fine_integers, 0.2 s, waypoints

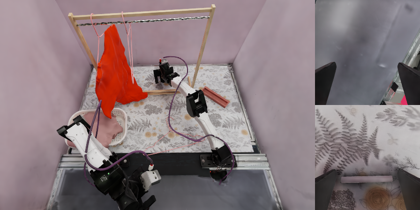R 611 -1 19, 75 18 -64, 23 -97 0, 92. L -179 97 189, -3 -58 -82, -84 -43 34, 93. Camera -190 25 961, 51 2 -86, 0 -100 -2
61057,-64,1886,-27373,-3241,-12823,9246,-17862,9706,18858,22450,-12367,3518,9320

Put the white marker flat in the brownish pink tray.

60671,-348,988,-27616,-3200,-12496,9261,-17866,9705,18864,22446,-12363,3514,9320
